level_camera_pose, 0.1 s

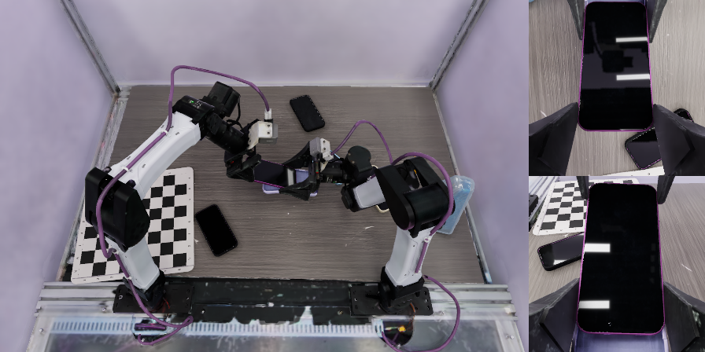R 33 823 468, -100 -4 3, 3 1 100, 75. L -48 768 474, 67 74 -6, -2 -6 -100, 72. Camera 956, -2 87 50, 100 2 0
R508706367400496503503501600075 L488692368567574494498494400072

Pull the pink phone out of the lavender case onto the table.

R513709369400500508508502600035 L478683367566575497498497400055
